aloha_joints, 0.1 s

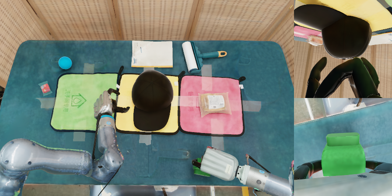R joints 57 -79 -55 -78 -95 97 -21, 277 -245 94, -1 6 -100, 21 98 6, 64, tips -15 89 124, -26 142 138, -35 86 99, -47 84 79, -64 80 73. L joints -80 -99 -22 -84 -21 84 9, 500 77 124, 49 -77 -41, 82 57 -8, 69, tips 33 85 122, 50 144 131, 46 83 83, 57 81 65, 70 83 52. Camera 219 -32 851, 38 2 -93, 3 -100 -1
[-1.400, -1.733, -0.391, -1.461, -0.370, 1.464, 0.151, 0.73, 0.033, 0.085, 0.122, 0.050, 0.144, 0.131, 0.046, 0.083, 0.083, 0.057, 0.081, 0.065, 0.070, 0.083, 0.052, 0.988, -1.375, -0.959, -1.356, -1.663, 1.692, -0.374, 0.66, -0.015, 0.089, 0.124, -0.026, 0.142, 0.138, -0.035, 0.086, 0.099, -0.047, 0.084, 0.079, -0.064, 0.080, 0.073]

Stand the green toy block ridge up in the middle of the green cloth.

[-1.382, -1.702, -0.448, -1.537, -0.414, 1.496, 0.115, 0.52, 0.030, 0.090, 0.116, 0.051, 0.135, 0.131, 0.046, 0.083, 0.083, 0.057, 0.081, 0.065, 0.070, 0.083, 0.052, 1.042, -1.350, -0.914, -1.436, -1.616, 1.696, -0.344, 0.18, -0.015, 0.089, 0.124, -0.026, 0.141, 0.138, -0.035, 0.086, 0.099, -0.047, 0.084, 0.079, -0.064, 0.080, 0.073]
